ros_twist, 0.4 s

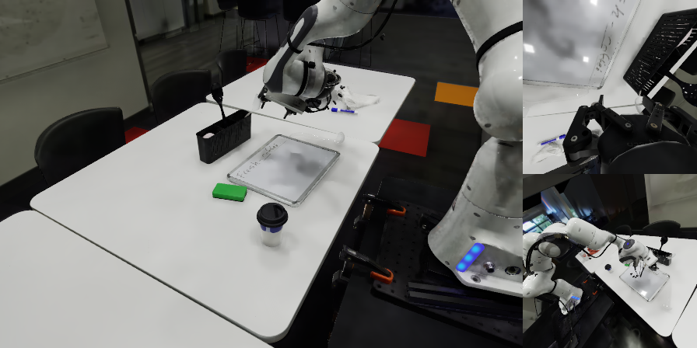R 629 -434 149, 46 -24 -85, 88 27 40, 87. Camera 182 573 663, 36 -73 -59, -90 -44 -1

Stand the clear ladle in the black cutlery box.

twist: {linear: {x: -0.077, y: -0.055, z: -0.035}, angular: {x: 0.43, y: -0.03, z: -0.57}}
gripper: {position: 0.088}
